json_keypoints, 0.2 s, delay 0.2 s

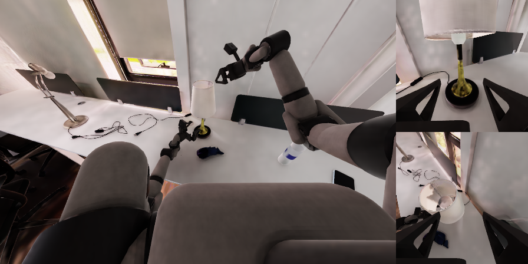R 648 -66 408, 60 50 -62, 65 -76 1, 88. L 596 88 119, 72 -69 2, -69 -72 -2, 88. Base. Camera 60 61 624, 70 0 -72, 0 -100 -1
{"right": {"points": [576.0, -126.8, 481.9, 612.8, -25.2, 406.8, 683.4, -107.4, 408.4]}, "left": {"points": [509.4, 171.2, 116.5, 558.5, 49.0, 118.3, 633.5, 127.3, 120.1]}, "base": [0.0, 0.0, 0.000]}

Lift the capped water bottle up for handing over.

{"right": {"points": [515.3, -222.0, 450.1, 553.6, -118.2, 378.1, 625.0, -201.8, 379.5]}, "left": {"points": [458.9, 154.6, 138.8, 502.6, 30.1, 140.4, 581.7, 106.3, 141.7]}}
